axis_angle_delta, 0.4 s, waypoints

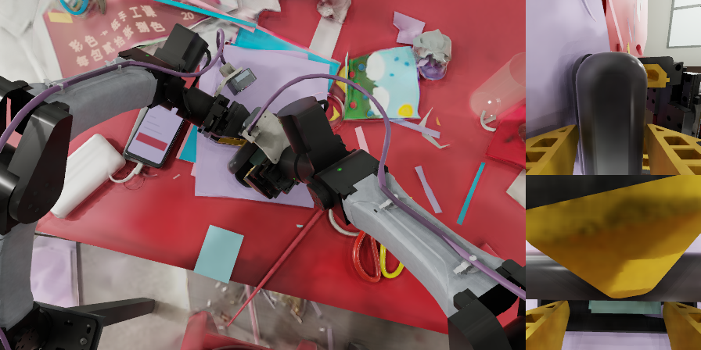R 362 35 34, 25 52 -82, 90 -43 0, 71. L 385 69 51, -21 -93 -32, -15 -29 94, 50. Camera 147 9 736, 25 4 -97, 21 -98 2

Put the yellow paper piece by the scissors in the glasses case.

right position: -1.6 -3.3 3.8; rotation: -0.77 0.17 0.62 9.1; gripper: 7.2
left position: 0.0 0.0 0.0; rotation: -0.62 0.74 0.24 0.1; gripper: 4.6
